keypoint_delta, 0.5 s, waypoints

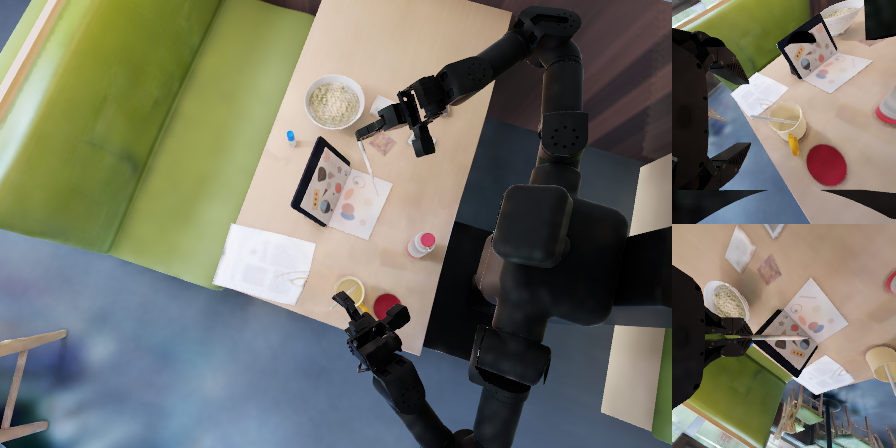R 73 1030 491, -57 82 3, -75 -51 -42, 5. L 13 1126 -1, -44 82 37, 32 53 -78, 108. Camera 1290, 0 98 22, 100 0 0

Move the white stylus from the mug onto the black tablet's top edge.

R500500500496498497504503502 L511509509482493475517518500
